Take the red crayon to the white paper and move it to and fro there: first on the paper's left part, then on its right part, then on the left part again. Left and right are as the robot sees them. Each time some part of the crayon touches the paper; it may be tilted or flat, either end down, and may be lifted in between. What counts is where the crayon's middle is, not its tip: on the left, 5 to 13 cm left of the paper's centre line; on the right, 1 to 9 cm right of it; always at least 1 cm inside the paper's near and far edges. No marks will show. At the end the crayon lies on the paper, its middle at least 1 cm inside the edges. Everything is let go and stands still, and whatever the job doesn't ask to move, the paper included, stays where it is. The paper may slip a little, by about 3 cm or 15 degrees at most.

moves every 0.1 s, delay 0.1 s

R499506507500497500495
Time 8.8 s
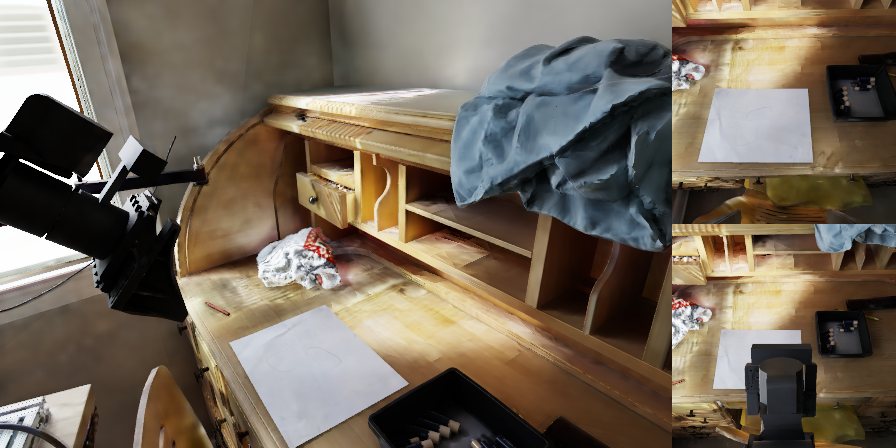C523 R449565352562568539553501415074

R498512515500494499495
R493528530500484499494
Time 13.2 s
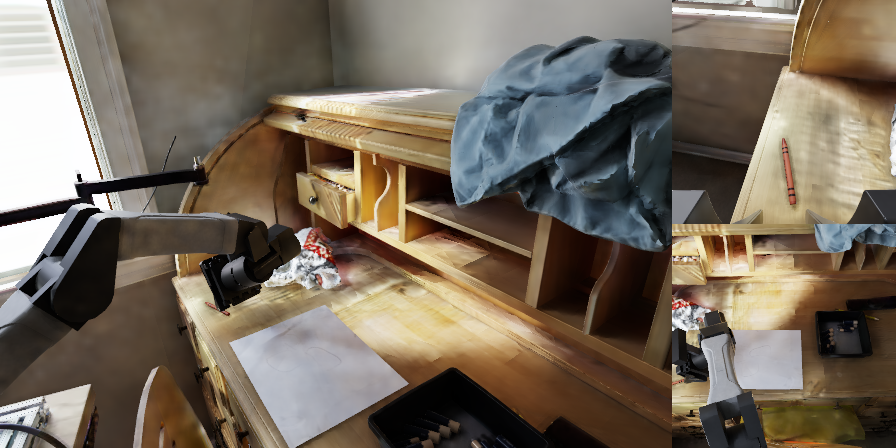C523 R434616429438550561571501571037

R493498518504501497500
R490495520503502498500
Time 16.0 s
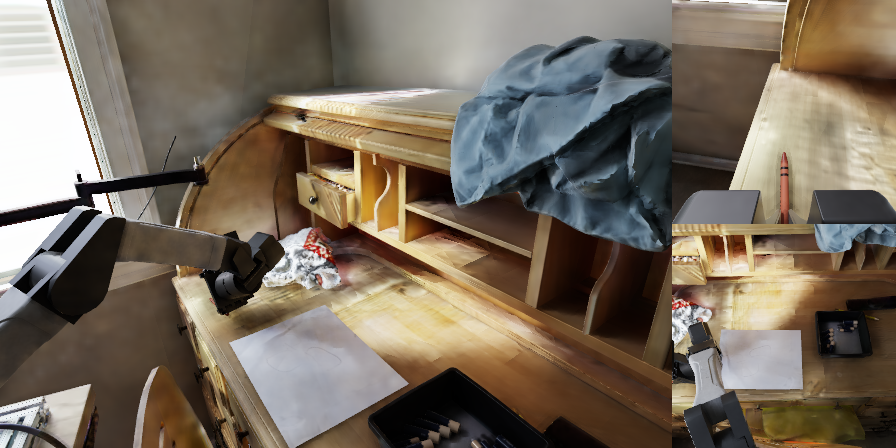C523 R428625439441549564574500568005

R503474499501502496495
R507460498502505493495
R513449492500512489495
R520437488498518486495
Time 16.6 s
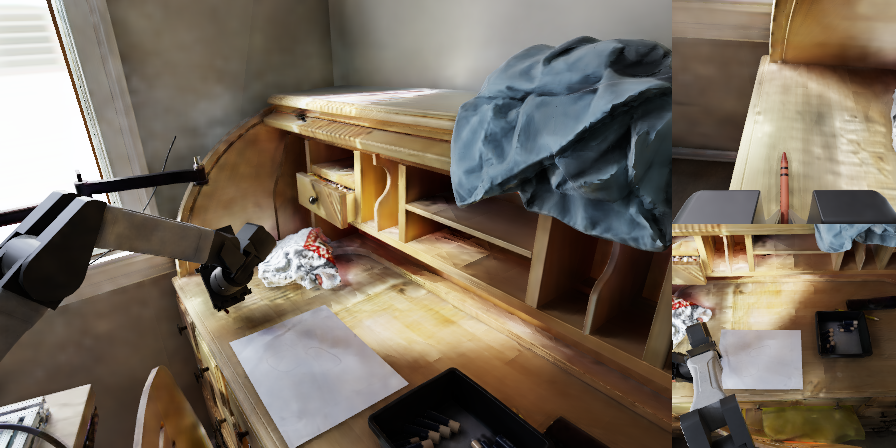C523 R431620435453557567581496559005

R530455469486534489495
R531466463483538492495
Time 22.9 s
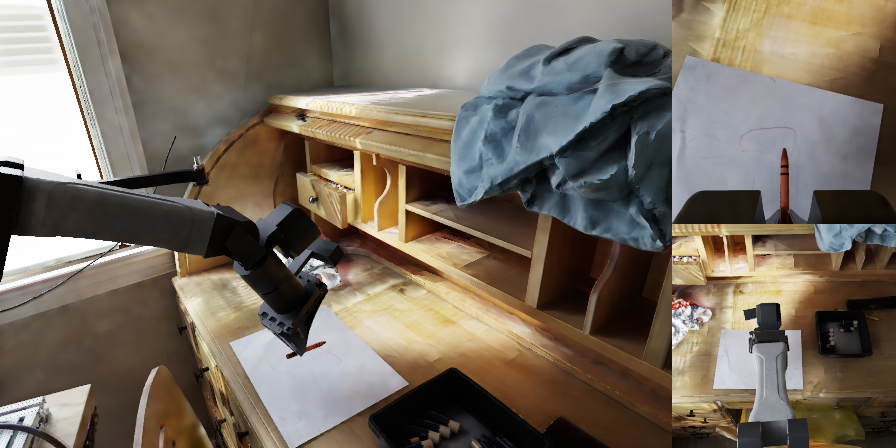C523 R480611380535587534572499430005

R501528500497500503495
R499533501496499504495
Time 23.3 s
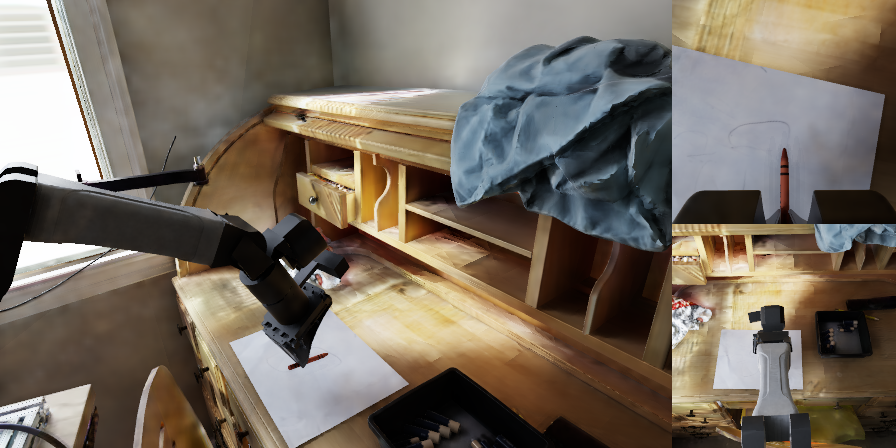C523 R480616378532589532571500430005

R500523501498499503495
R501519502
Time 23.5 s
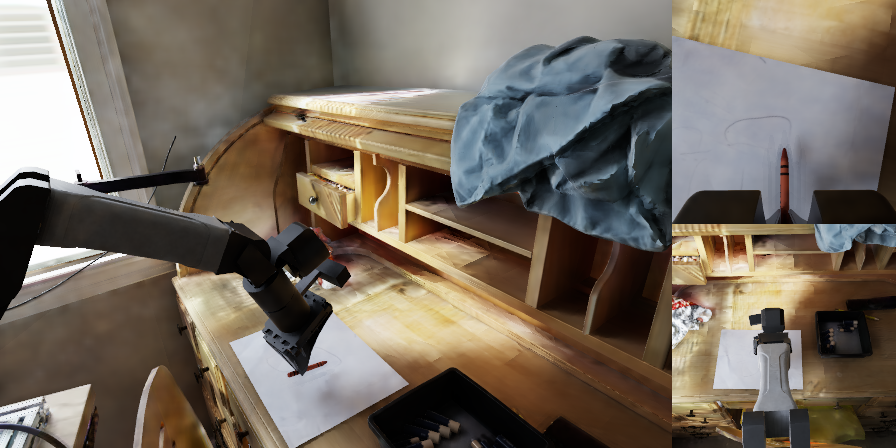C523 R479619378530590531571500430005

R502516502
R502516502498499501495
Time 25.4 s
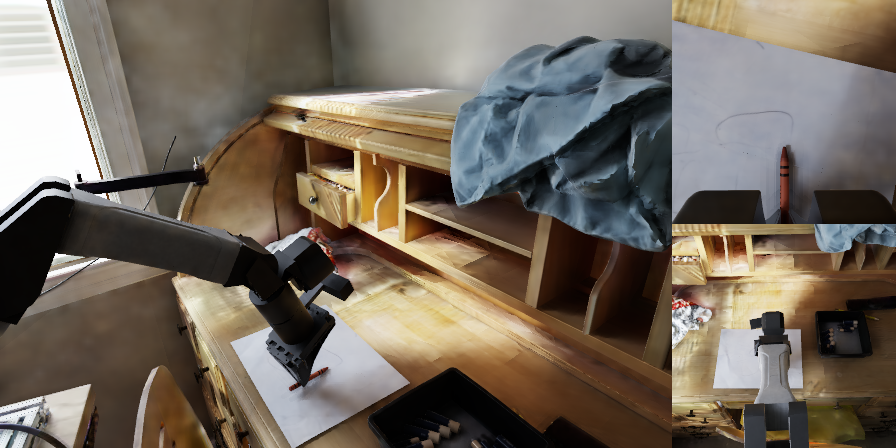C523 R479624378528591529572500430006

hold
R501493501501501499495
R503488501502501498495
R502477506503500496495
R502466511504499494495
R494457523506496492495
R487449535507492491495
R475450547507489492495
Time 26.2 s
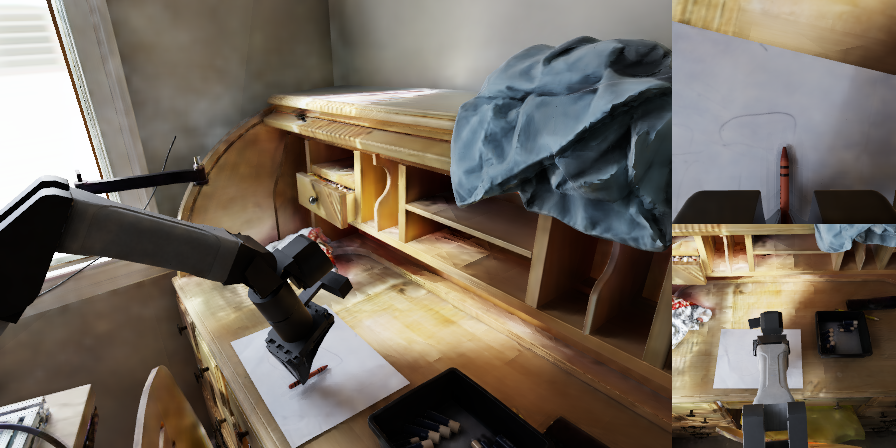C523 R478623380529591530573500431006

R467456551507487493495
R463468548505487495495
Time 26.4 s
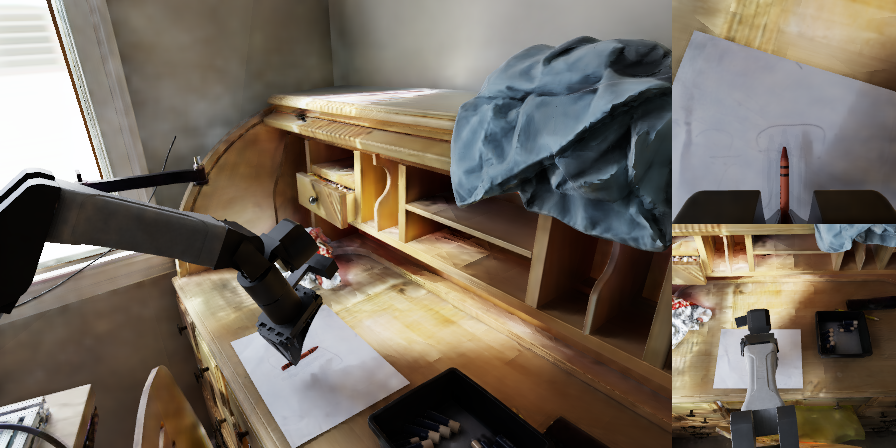C523 R474619387529589534577499436006

R462476543504488497495
R468482533503490498495
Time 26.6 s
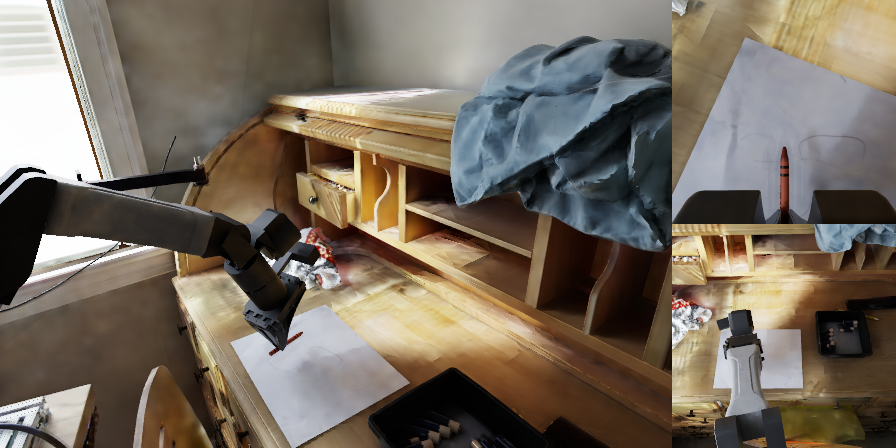C523 R467618395527589537582499443006

R473488525502492499495
R483494514501496500495
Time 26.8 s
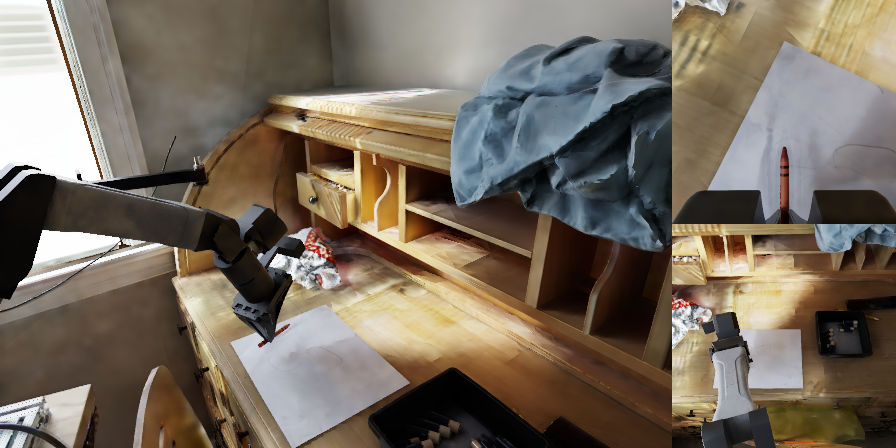C523 R462618400524589538585499448006

R490501506500498501495
R494507501499499502495
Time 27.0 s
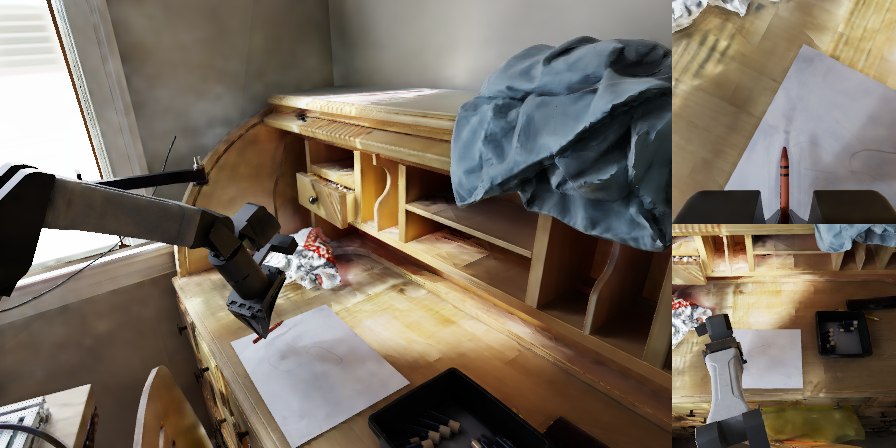C523 R460618403524589539587499450006

R494514498498500503495
R494516498497500503495
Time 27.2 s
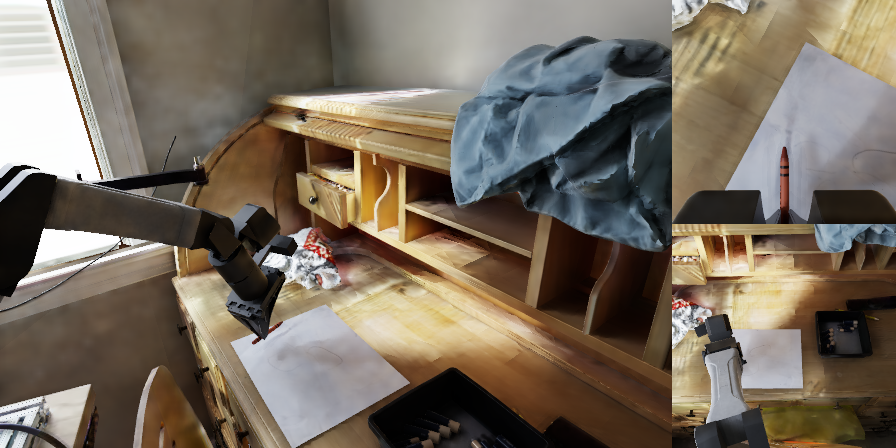C523 R459620402523590538587499450006

R494515498497500503495
R495510499498500502495
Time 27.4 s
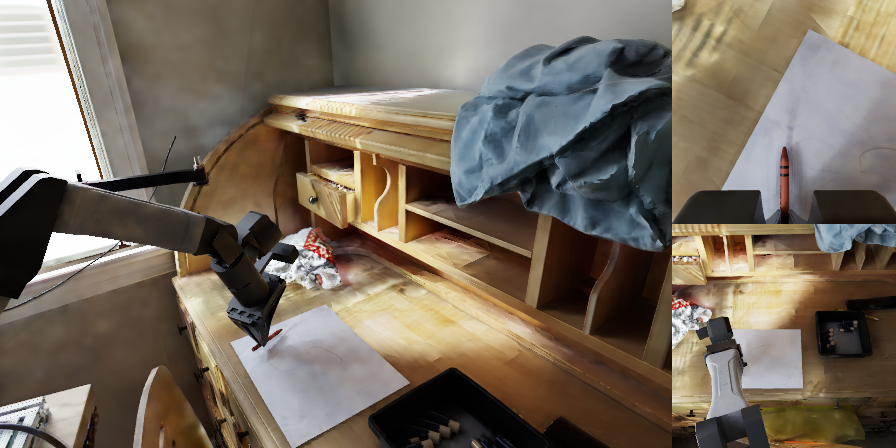C523 R459623402521591536587500450006

R495505500
R496503500
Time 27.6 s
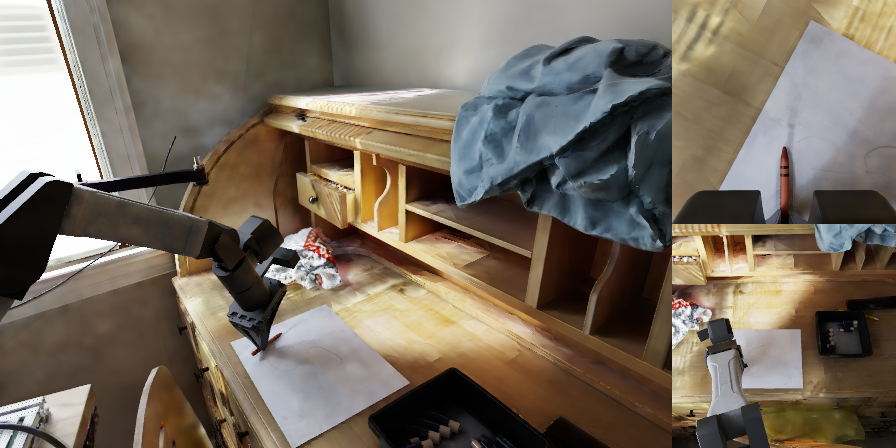C523 R458625401521591535587500450006

R496503500
R495503499
R495503499
R495503499
R495503499
R495503499
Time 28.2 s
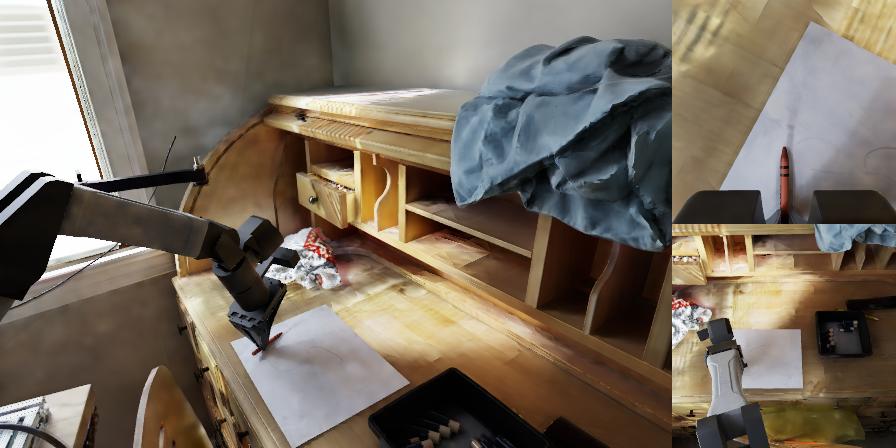C523 R459625402521591536587500450006

R495503499
R495503499
R496503499
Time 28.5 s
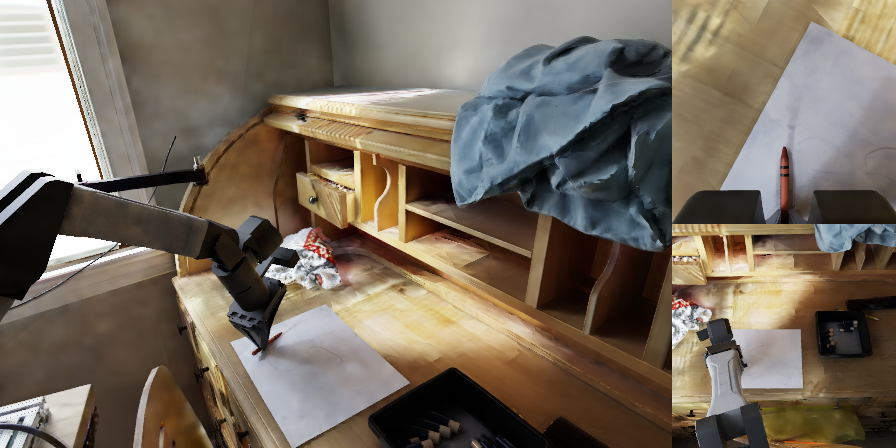C523 R458625402521591535587499450006

R496502498
R496502498
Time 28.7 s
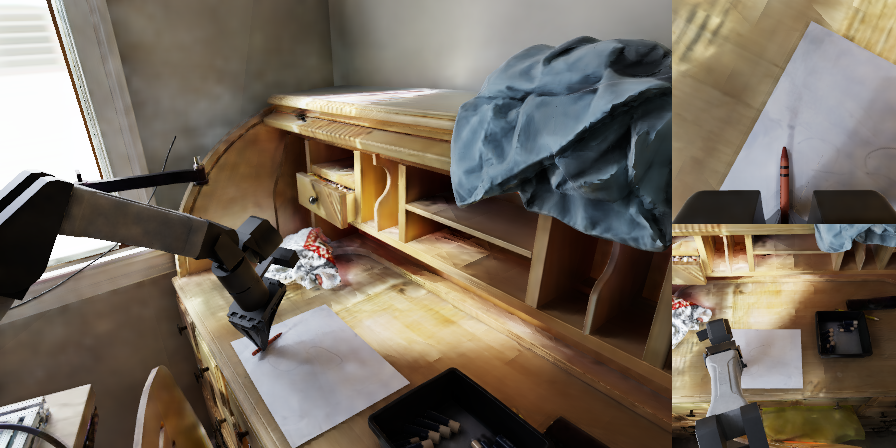C523 R458625402521591535587499450006

R497502498
R498500499
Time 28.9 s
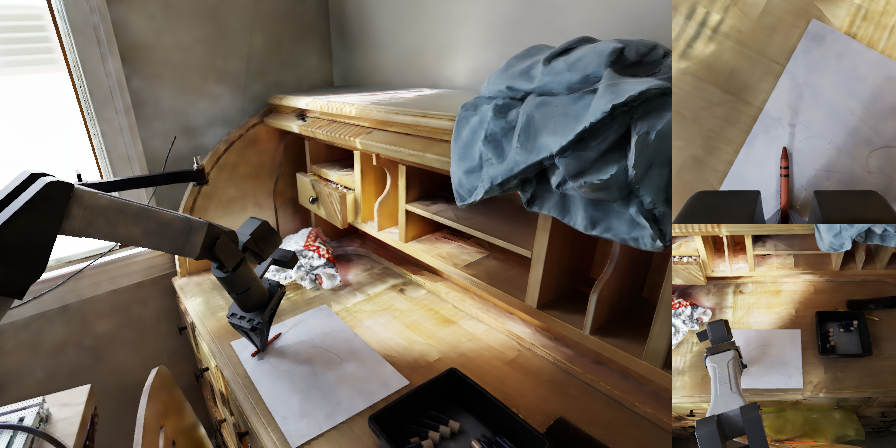C523 R458625401521591535587499450006

hold
hold
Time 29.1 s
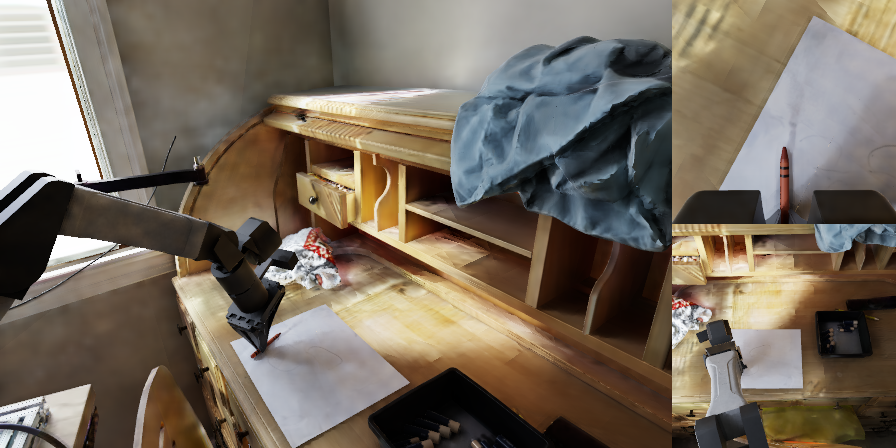C523 R458625401521591535587499450006

R499499500500500501519
R499499500500500501519
R500499500500500501517
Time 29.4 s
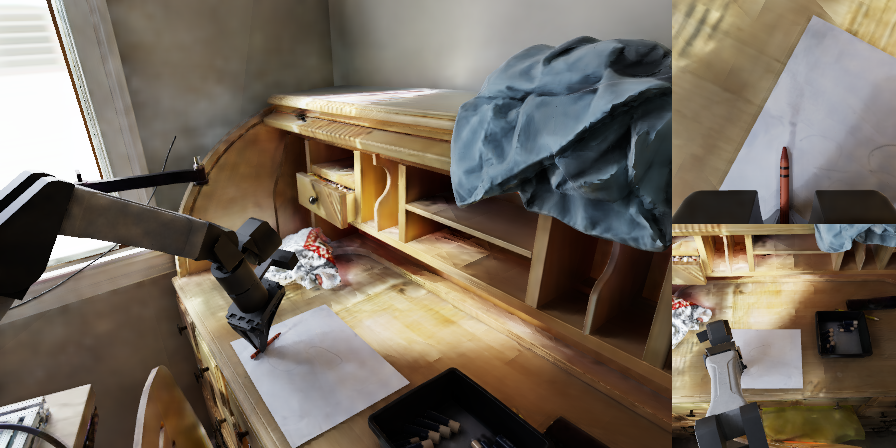C523 R457626401521592534587499450017

R501498502
R502498502
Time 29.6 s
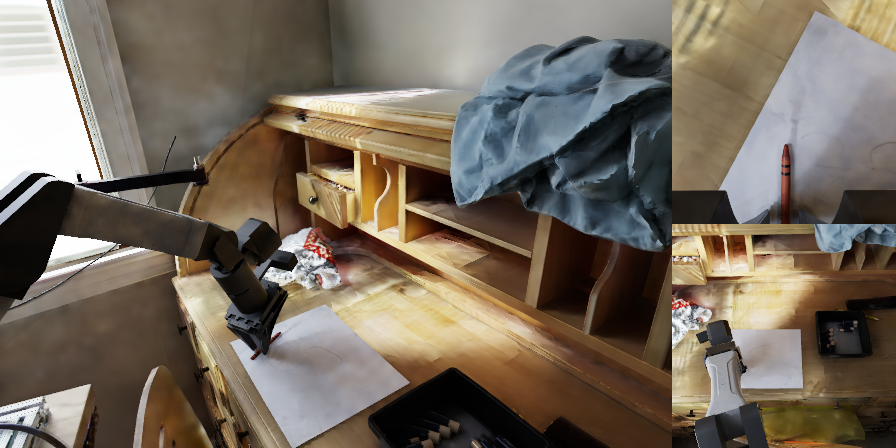C523 R457626401520592534587500450025

R502498502
R503498502
R504494503
R504490503502500498500
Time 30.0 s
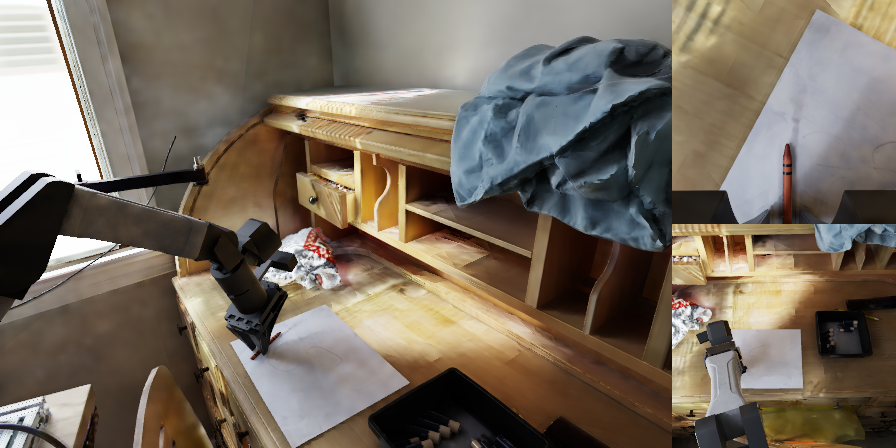C523 R457626401519592534587500450025

R506481505504500496500
R507473507506500495500
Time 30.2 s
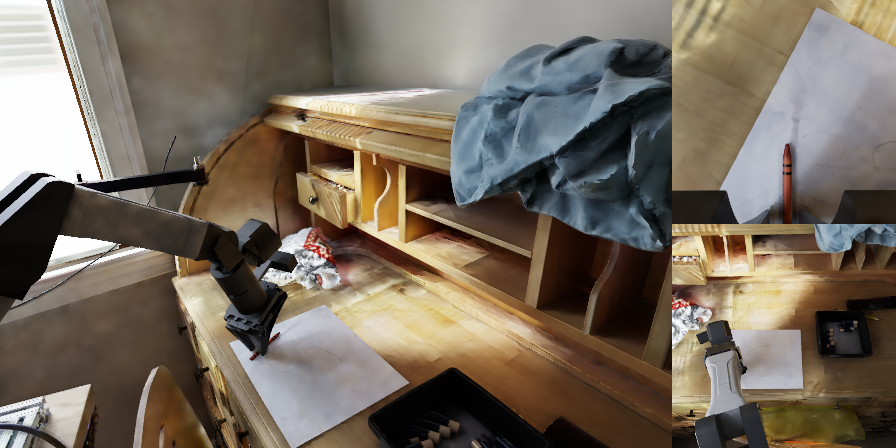C523 R456626400519592533587500450025

R505463504508500493507
R503453501510500492507
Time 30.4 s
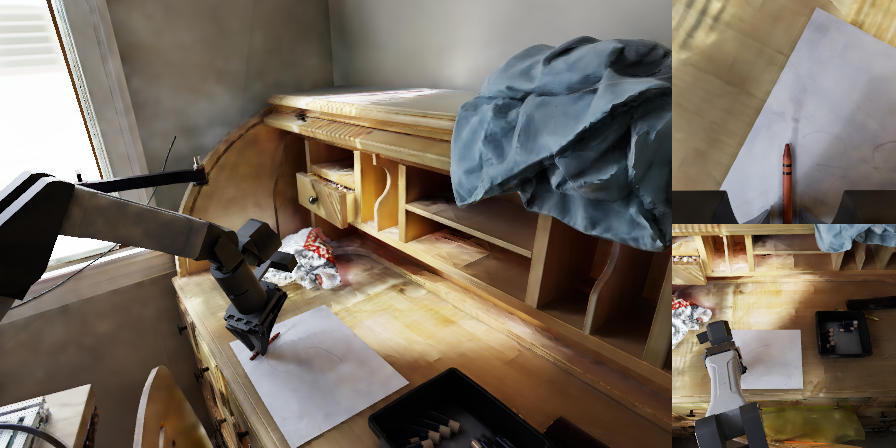C523 R456626401519592534587500450026

R499445496511500491506
R498444495511500490500
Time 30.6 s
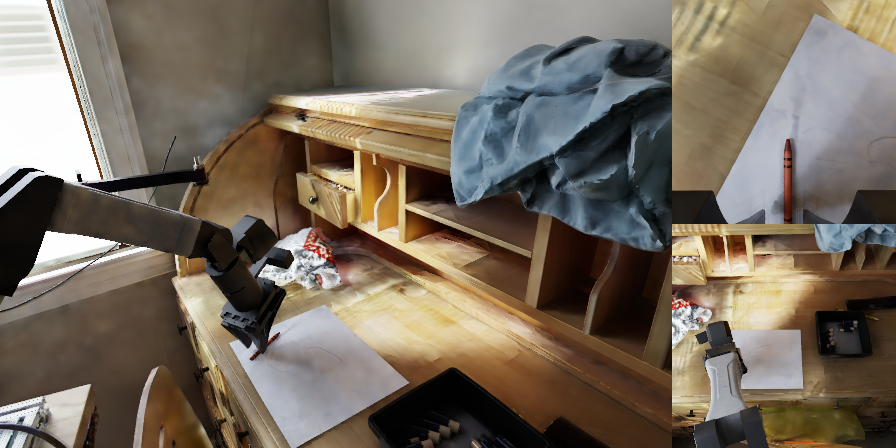C523 R456622400521591536587500450033

R498453494509500492500
R498463494507500493500
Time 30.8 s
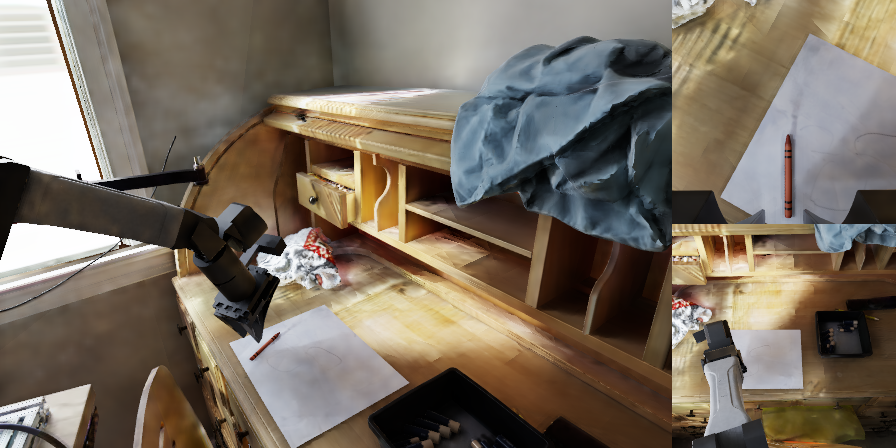C523 R455617399523589539587499450033

R500475496505500495500
R501480498504500496500
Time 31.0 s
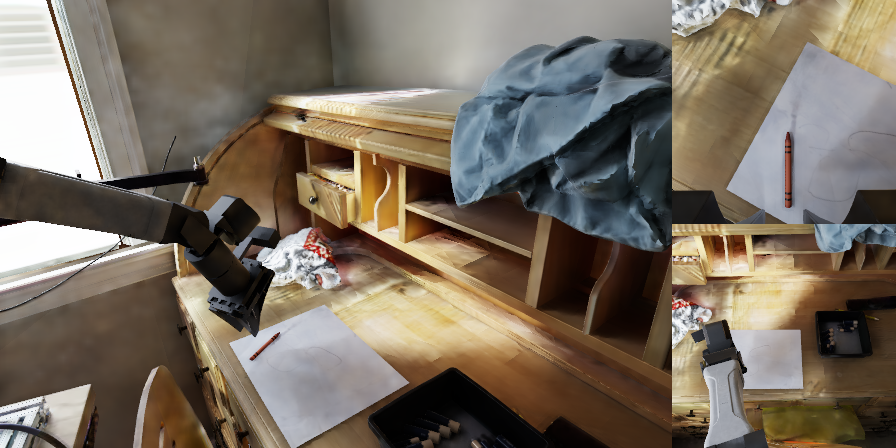C523 R454612398525587542587499450033

R503481500504500496500
R504481500504500496500
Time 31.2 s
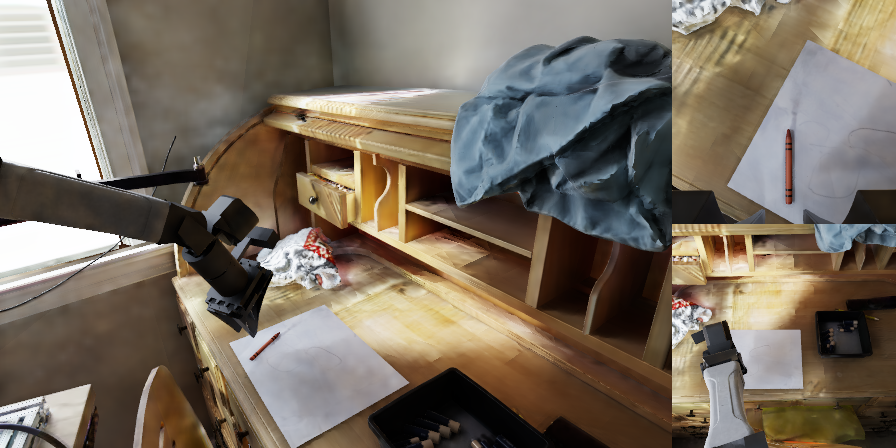C523 R454612398525587542587499450033

R504480501504500496500
R504482501504500496500
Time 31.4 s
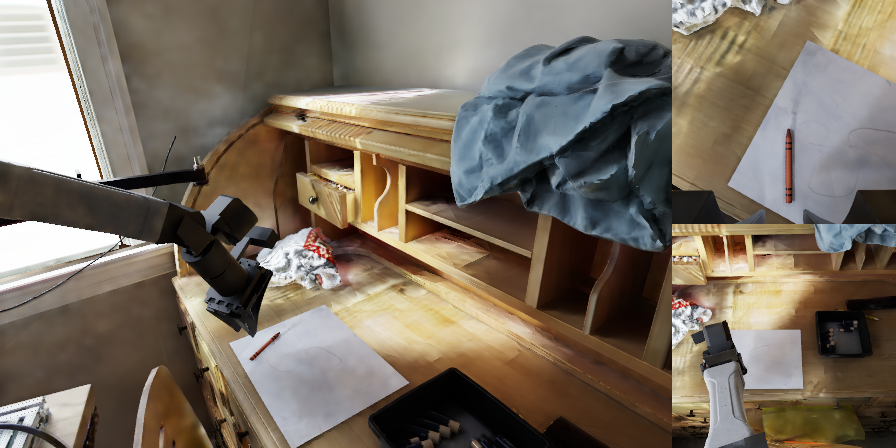C523 R454611398526587542587498450033

R503488501503500497500
R501496499
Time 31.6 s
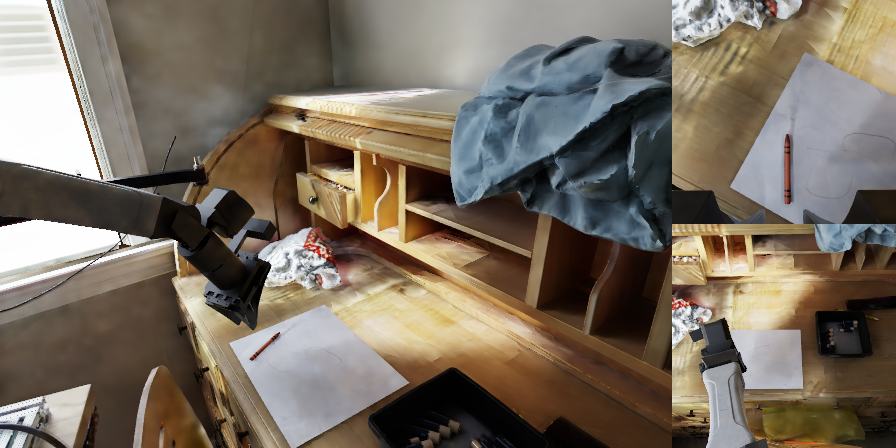C523 R454608398528585545587498450033

R500502498
R500503498
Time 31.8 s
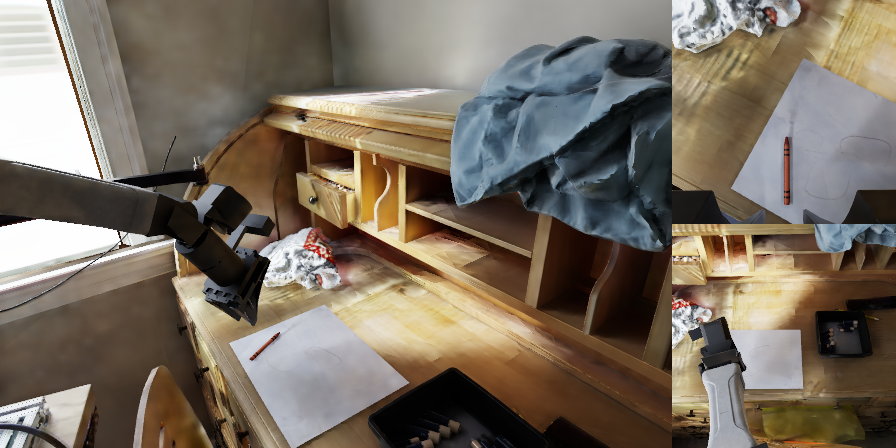C523 R454607398529584546587497450033

R500502499
R500502500
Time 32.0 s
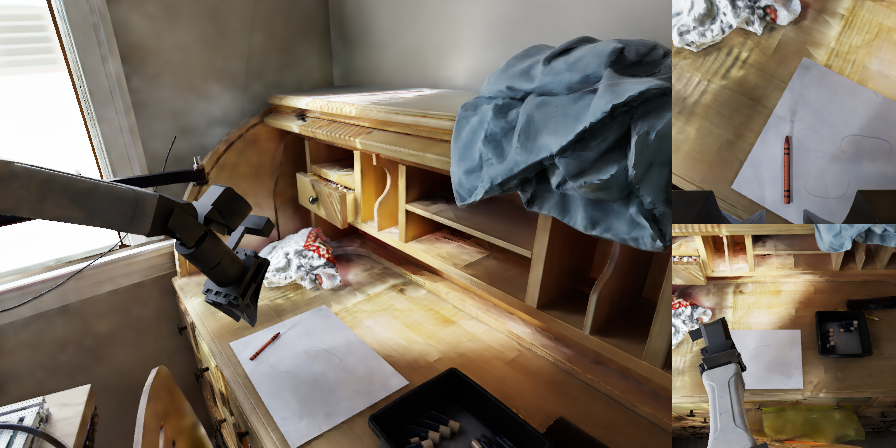C523 R454607398529584546587498450033

hold
hold
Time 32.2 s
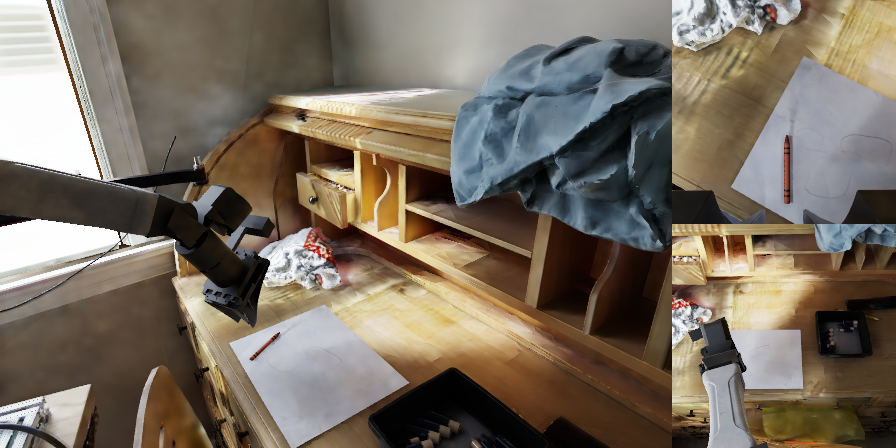C523 R454607398529584545587498450033

hold
hold
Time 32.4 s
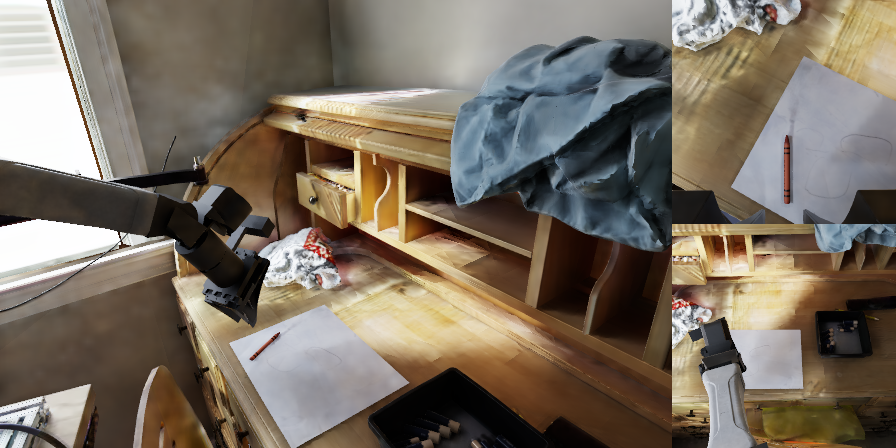C523 R454607398529584545587498450033

hold
hold
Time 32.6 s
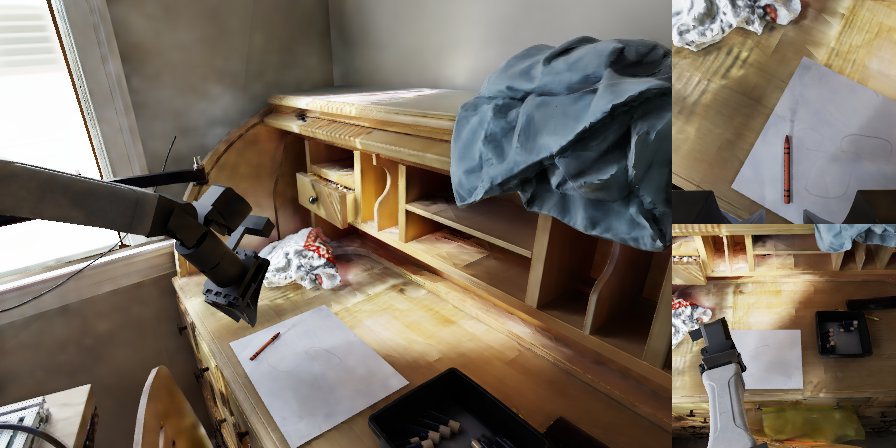C523 R454607398529584545587498450033

hold
hold
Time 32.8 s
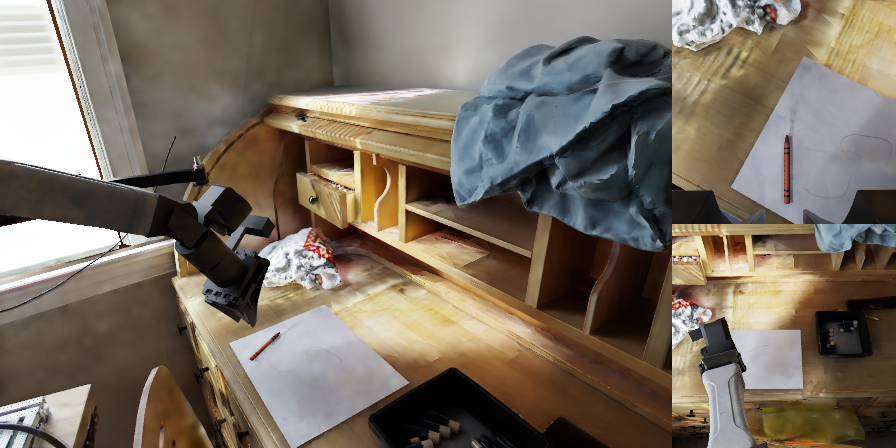C523 R454607398529584545587498450033

hold
hold
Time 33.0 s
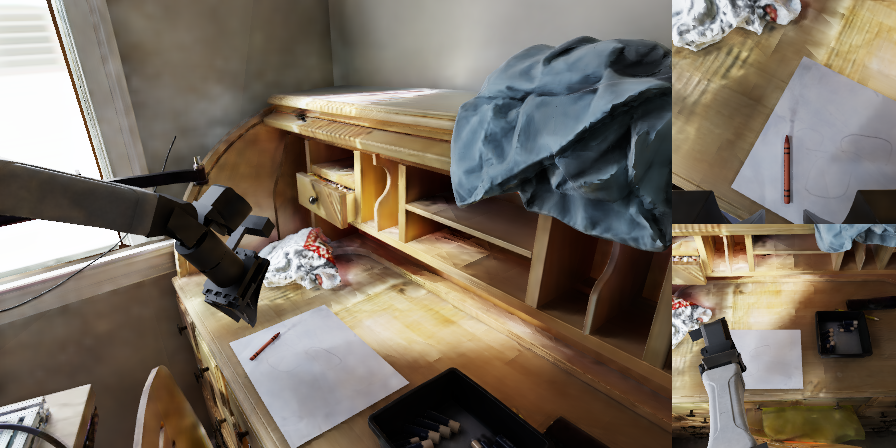C523 R454607398529584545587498450033

done
